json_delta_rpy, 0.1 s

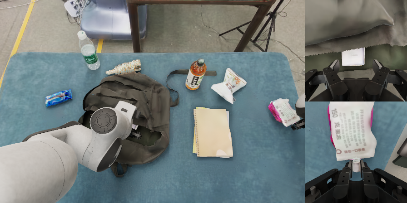R 465 -641 62, 0 1 -100, 32 -95 -1, 16. L 453 65 55, 16 -7 -98, -39 -92 0, 70. Camera 243 -37 876, 39 0 -92, -1 -100 0

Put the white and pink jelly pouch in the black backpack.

{"right": {"position": {"x": -3.4, "y": 14.4, "z": 3.8}, "rotation": {"roll": 0.0, "pitch": 0.0, "yaw": -0.7}, "grip": 0.00}, "left": {"position": {"x": -6.9, "y": 5.9, "z": 11.2}}}
